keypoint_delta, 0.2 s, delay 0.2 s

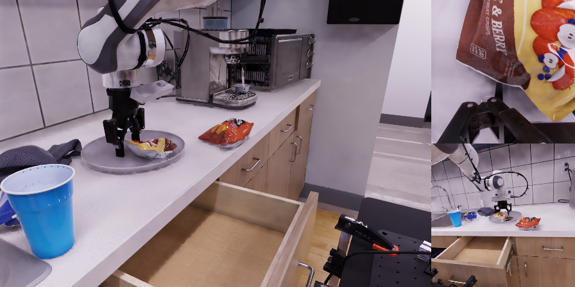R -230 306 744, -1 100 1, -33 0 -94, 68. Camera 317, 0 36 93, 100 0 0

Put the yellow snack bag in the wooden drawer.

R547495465492500506515500491
